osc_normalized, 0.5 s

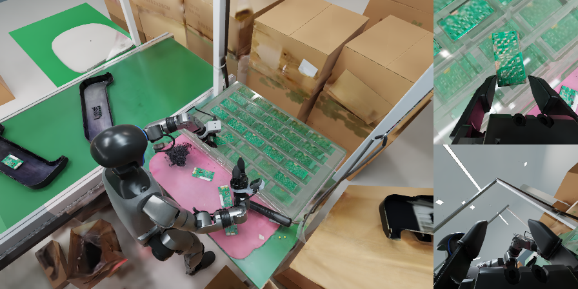R 309 -178 228, 39 49 78, 75 33 -58, 67. L 393 29 72, 44 -37 -82, -64 -77 0, 54. Camera -54 -431 1000, 39 40 -83, 71 -70 0

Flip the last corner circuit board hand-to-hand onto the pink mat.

[0.000, 0.000, 0.000, 0.000, 0.000, 0.000, -0.66, 0.004, 0.004, -0.002, 0.002, -0.012, 0.007, 0.02]
